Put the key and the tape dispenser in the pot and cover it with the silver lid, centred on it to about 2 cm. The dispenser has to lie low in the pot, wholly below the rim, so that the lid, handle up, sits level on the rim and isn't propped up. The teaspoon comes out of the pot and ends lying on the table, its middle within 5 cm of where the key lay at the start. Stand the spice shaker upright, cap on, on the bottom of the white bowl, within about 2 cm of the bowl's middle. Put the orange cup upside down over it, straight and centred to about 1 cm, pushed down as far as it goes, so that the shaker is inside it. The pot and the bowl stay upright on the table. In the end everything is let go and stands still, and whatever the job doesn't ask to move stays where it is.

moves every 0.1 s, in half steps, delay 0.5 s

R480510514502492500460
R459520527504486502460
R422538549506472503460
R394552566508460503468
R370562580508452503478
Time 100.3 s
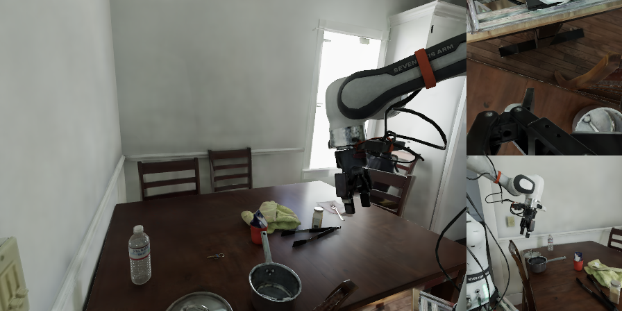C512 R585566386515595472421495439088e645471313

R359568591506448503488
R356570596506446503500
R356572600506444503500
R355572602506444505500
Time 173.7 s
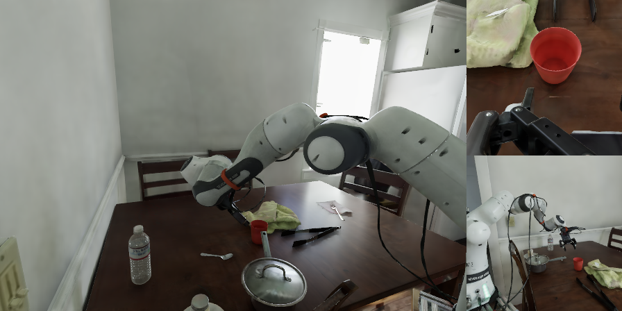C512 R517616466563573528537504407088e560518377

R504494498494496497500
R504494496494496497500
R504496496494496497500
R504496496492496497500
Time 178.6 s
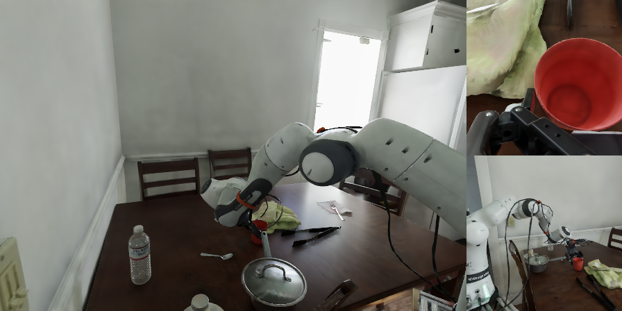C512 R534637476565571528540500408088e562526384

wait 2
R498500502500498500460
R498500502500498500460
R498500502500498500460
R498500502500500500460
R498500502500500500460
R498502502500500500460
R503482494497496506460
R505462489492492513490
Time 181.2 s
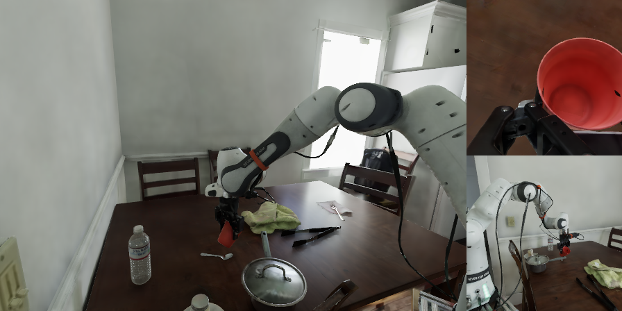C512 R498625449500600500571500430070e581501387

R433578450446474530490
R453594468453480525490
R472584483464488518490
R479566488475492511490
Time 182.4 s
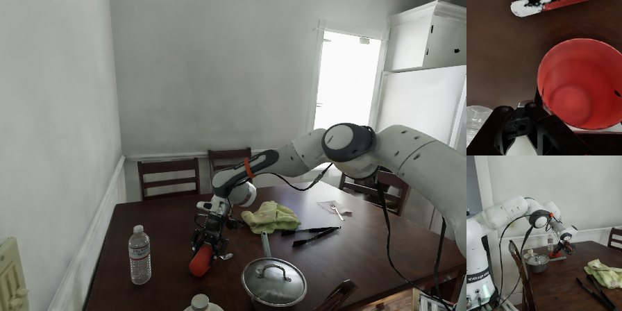C512 R476639427471581449588502453070e583529403

R498510484494498499490
R497510490
R498506496
R502506500
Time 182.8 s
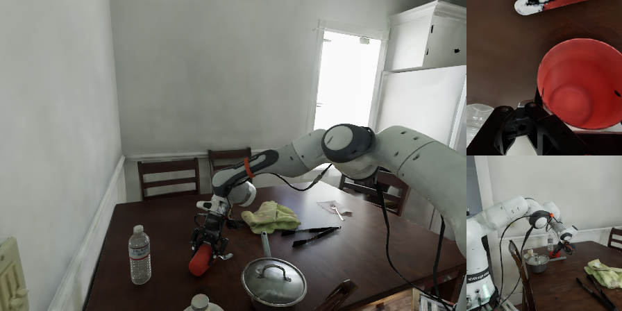C512 R475639427471580448589502454070e583530403

R504506502
R504506502
R504506502
R504506502
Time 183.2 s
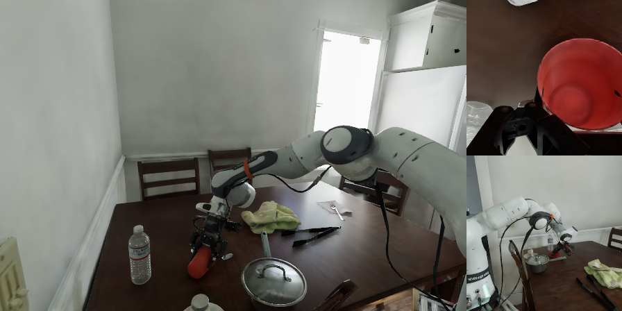C512 R475639424471578445589500454070e583531403

R504506502
R504504502502500498519
R504504502502500498519
R504504502502500498519
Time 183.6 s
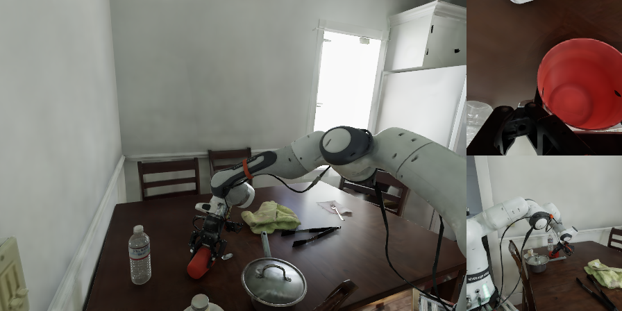C512 R475639424471578445589500454070e582531403

R504502502502500500513
R504492498515500494500
R508488497528500487500
R512482497551500474500
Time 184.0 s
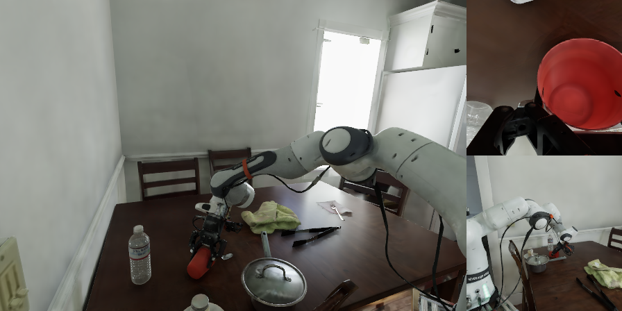C512 R475639424472578445589500454073e582531403

R517476494569500464500
R515472496579502457500
R512470497584502455500
R518476500586504455500
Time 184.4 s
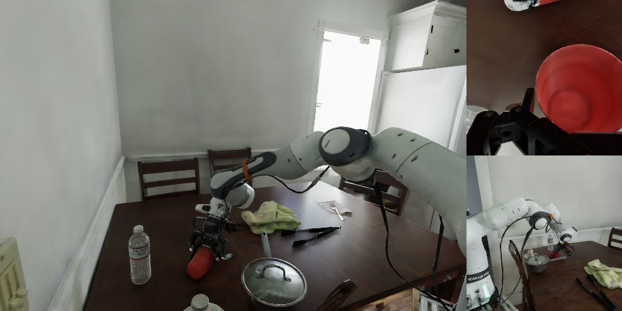C512 R475641425472580446589500455088e581530402

R524482503585504457500
R528490503583504461500
R528496503581504463500
R530500505581504463500
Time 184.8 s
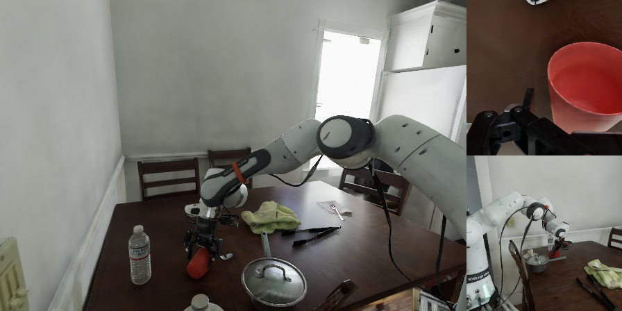C512 R473641426486595473590500456088e573521393

R532500506579504461500
R527508507575504464500
R517520510570504468500
R508528515557504474500
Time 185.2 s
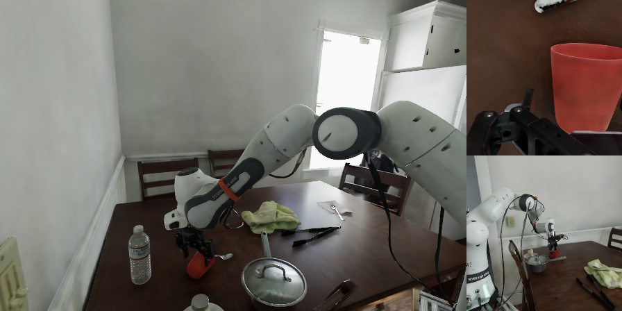C512 R472638426508598515590499457088e561513374

R506534519546504481500
R504532521529504489500
R505526523517502494500
R507520523508504497500
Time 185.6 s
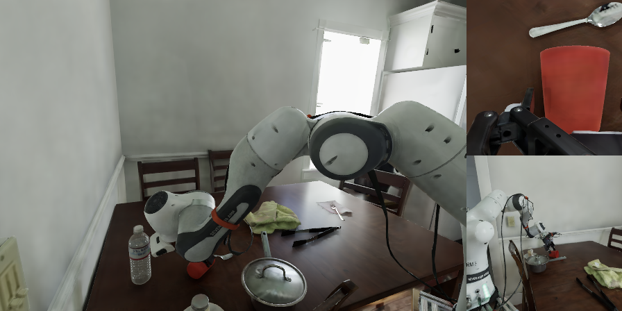C512 R475635425526582551590499456088e552515358

R510514519506504499500
R510514515
R513518510
R511522507
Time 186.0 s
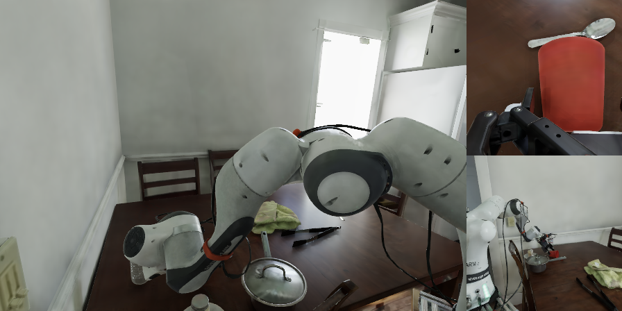C512 R475637425533567567590499456088e547524350

R510520503
R504512498
R500504498
R496496496
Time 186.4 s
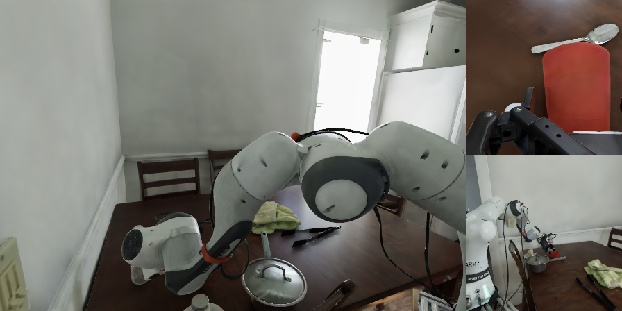C512 R475637427534564568590499456088e546526350

R496494496
R500496496
hold
R504498498
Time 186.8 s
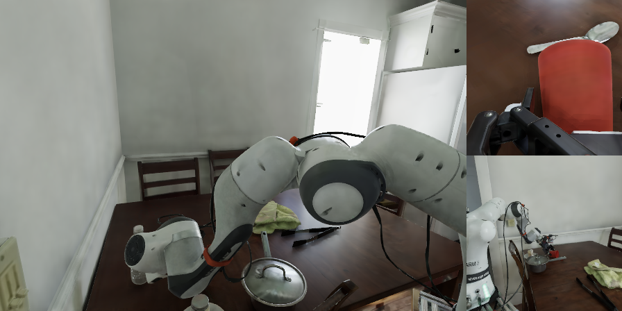C512 R477640428535564569589500455088e546528351

R504498500
R504498500
R504498500
hold
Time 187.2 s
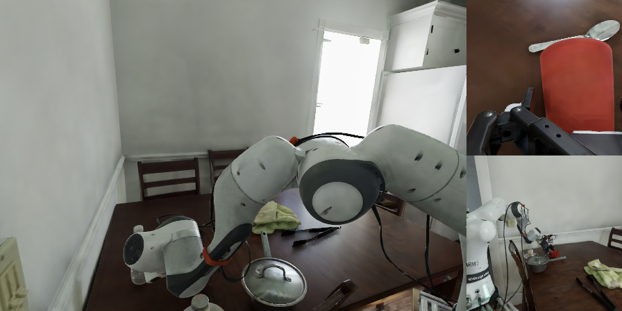C512 R476639427535564568589500455088e546528351

hold
hold
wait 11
R498502500500498500460
R498502500500498500460
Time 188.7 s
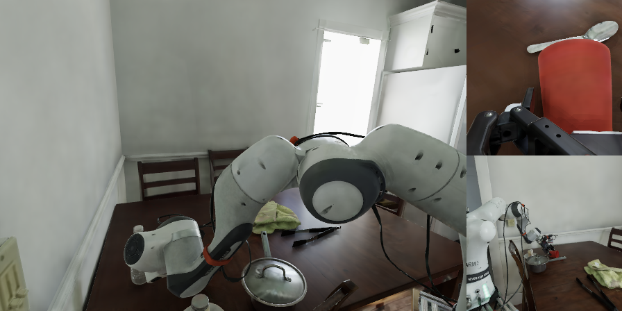C512 R476639427535564568589500454088e546528351

R498500500500498500460
R496500500500498502460
R496500500500498502460
R496500500500498502460
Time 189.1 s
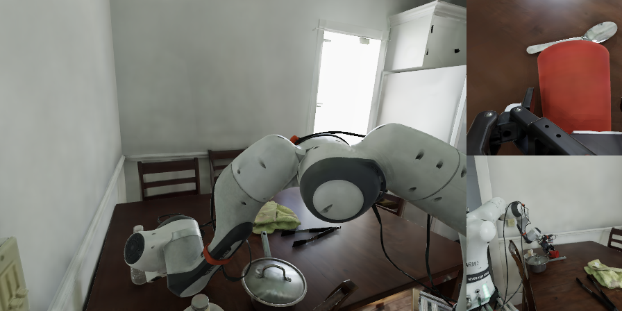C512 R477639427535564568589500454087e546527351

R502476496500500502460
R509450493
R510412481483496510490
R512380469466492516490
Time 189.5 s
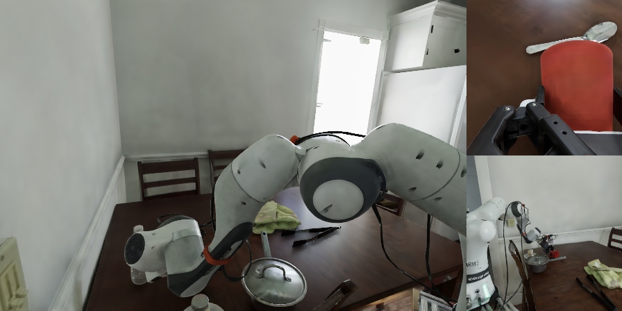C512 R477639427535564568589499455068e546527351

R517376436443488526490
R527384404424488532490
R534400379414486534490
R538414365410484534490
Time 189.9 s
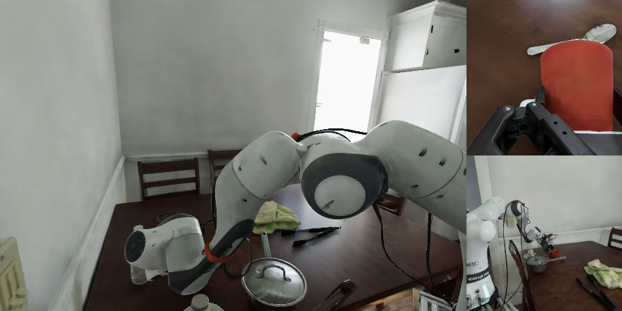C512 R476636427534565568589500455068e548523351

R538426361410482532490
R534432361412482530490
R528434364412482528490
R523432368412484528490
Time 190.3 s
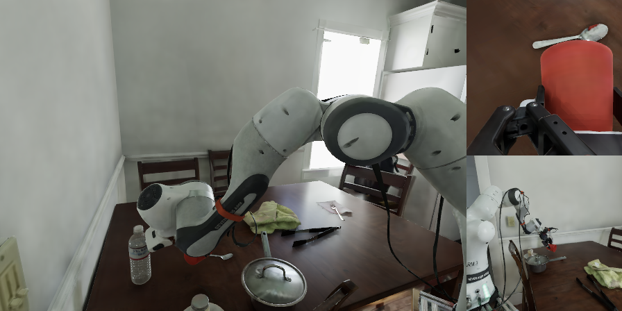C512 R475621420521583552592500461068e558504354

R517430371412484526490
R517428371411482522490
R510438378409482520490
R499448383409482520490
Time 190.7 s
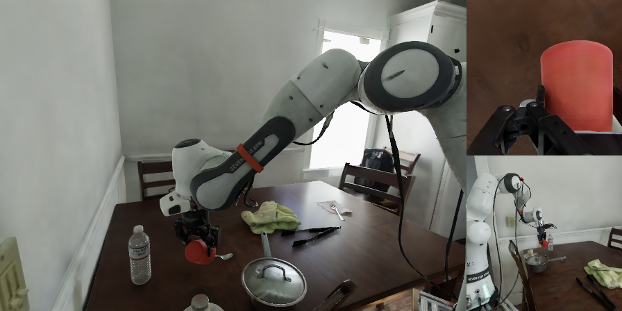C512 R479609400505599510595499470068e575486360

R485486416420486517490
R468522446430488516490
R459542473450492512490
R453544491463496510490
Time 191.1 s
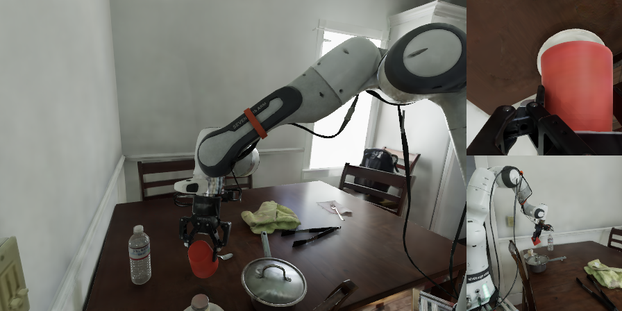C512 R483600381494594467598498479068e584481363

R458522497475500509490
R466496498481502508490
R470478501485502506490
R470470503487502507490
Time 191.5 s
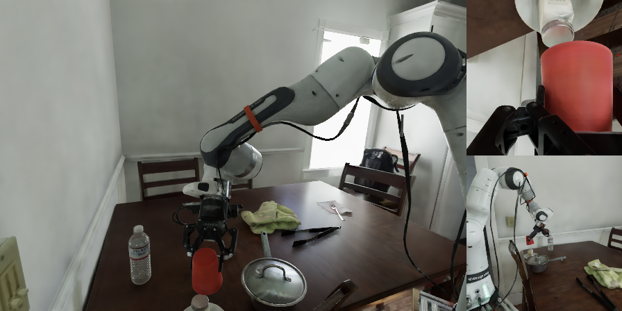C512 R487600368494578437599498487068e585484370

R470470503489502507490
R472472503489502507490
R473472503489502505490
R473474505489502505490
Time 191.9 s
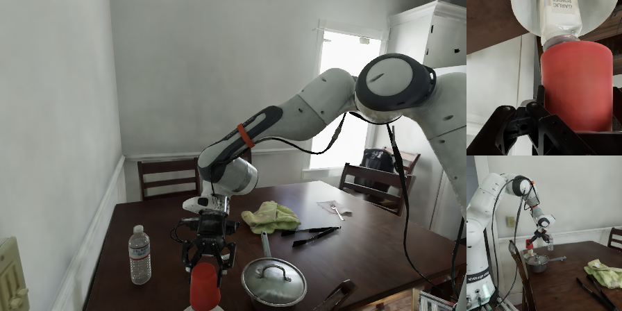C512 R486608366494572431599498489068e581491376

R477478505489502505490
R481486504492502503490
R490498503494502501490
R494504499
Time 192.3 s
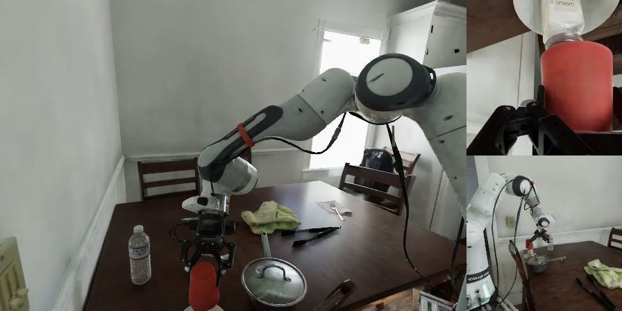C512 R485607366494572431599498489068e581491376

R498506498
R500504496
hold
hold
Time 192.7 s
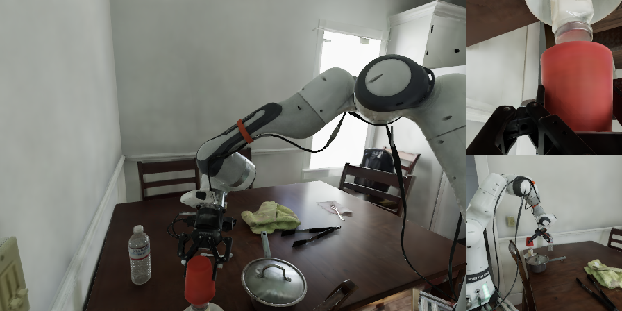C512 R483604367491569428599500488068e581491377

hold
hold
hold
hold
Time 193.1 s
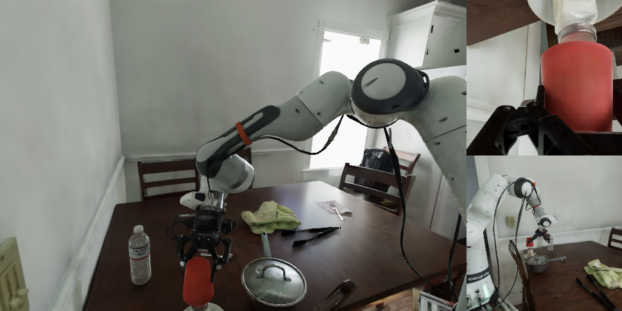C512 R482605367491567427599500488068e581493378

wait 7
R504502498
R504502498
R504502498
R500520502
R496536504
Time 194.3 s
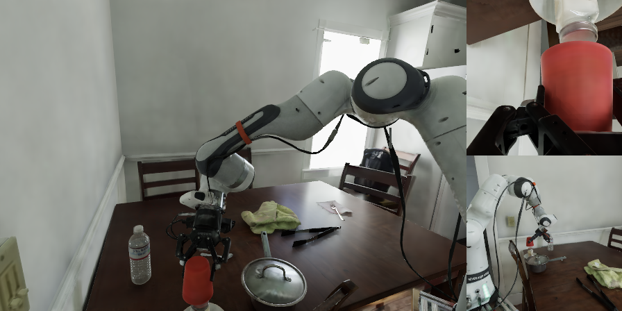C512 R482604367491568427599500488068e581493378

R493558505
R489578505
R488594503
R488604503
R488606503
R485606504
R483590506
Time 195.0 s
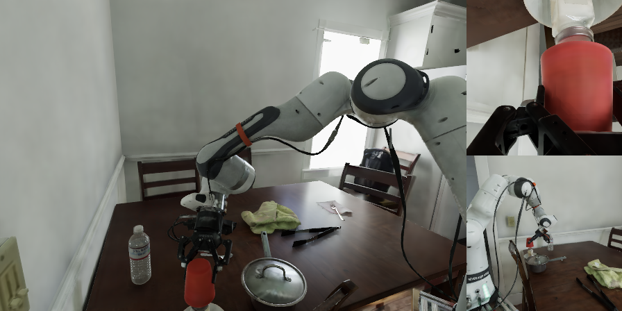C512 R483606367491568427599499487068e580493379

R481576510502496504490
R481560510502496504490
R483550510502496504490
R485544508
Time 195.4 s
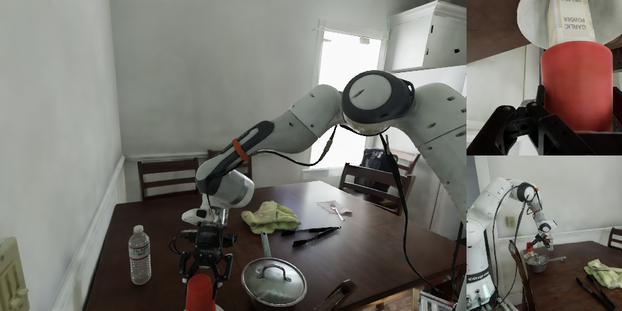C512 R484618366491567427599498486068e577499381

R487540507
R487534507
R487530507
R485528506
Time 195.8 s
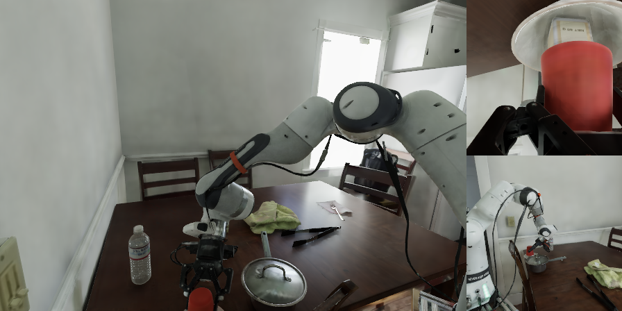C512 R484627366491567426599498486068e575503384

R485526506
R485522504
R487516505
R492514503
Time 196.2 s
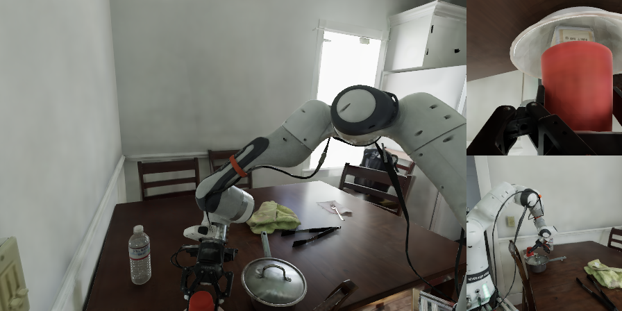C512 R484629366491567426599498486068e574505385

R496514502
R498514502
R500514502
R500514500
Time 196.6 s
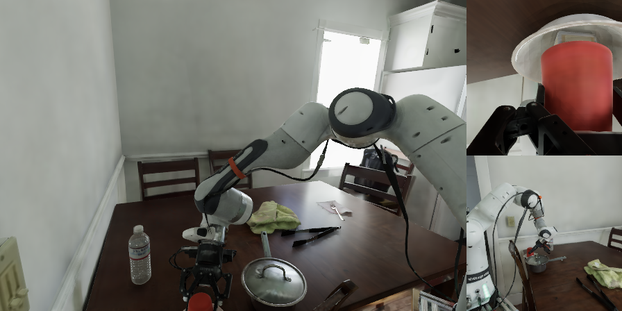C512 R483631366491568427599499488068e574506385

R506506499500500500521
R513500495500500500521
R506500497500500500521
R500498498500500500515
R506470499500500500505
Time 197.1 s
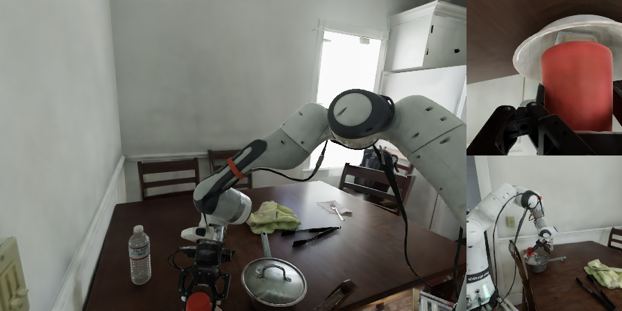C512 R482631367491568427599500488068e573507385

R512444499
R514402502
R516364502
R520342500
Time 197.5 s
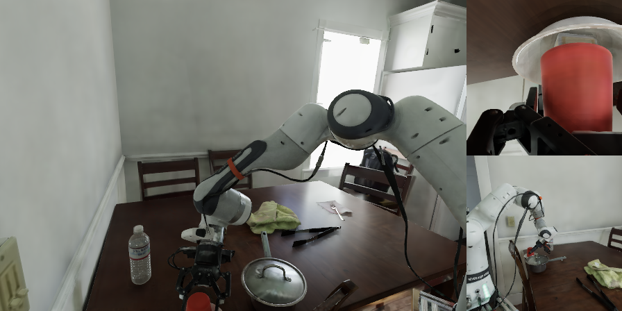C512 R483631367491568427599500488086e573507385

R525340497496504496500
R523366495497504494500
R519394490497504494500
R520432484495504493500
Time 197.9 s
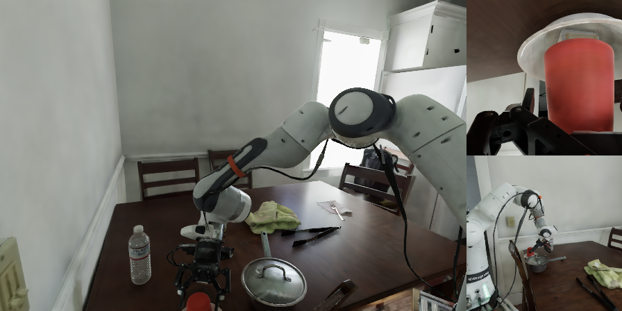C512 R482628368491568428599502489088e574505384

R520458480493506495500
R520472480493506495500
R522478482493506495500
R520478482493506495500
